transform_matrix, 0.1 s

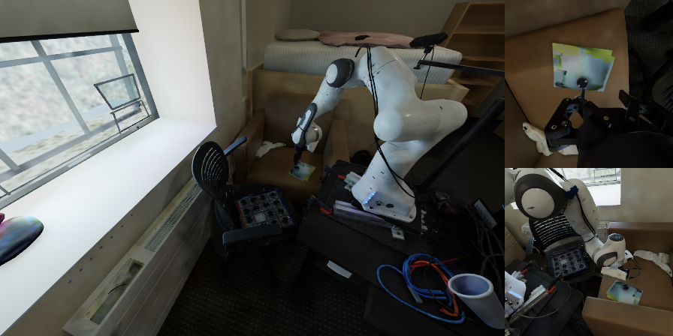R 438 -344 -188, -2 0 -100, -10 99 0, 79. Camera 117 684 618, 44 -63 -65, -82 -57 0
matrix: -0.995 -0.101 -0.024 0.438 -0.101 0.995 -0.002 -0.344 0.024 0.000 -1.000 -0.188; gripper: 0.079

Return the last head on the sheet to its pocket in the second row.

matrix: -0.992 -0.126 -0.003 0.449 -0.126 0.992 0.001 -0.394 0.003 0.002 -1.000 -0.249
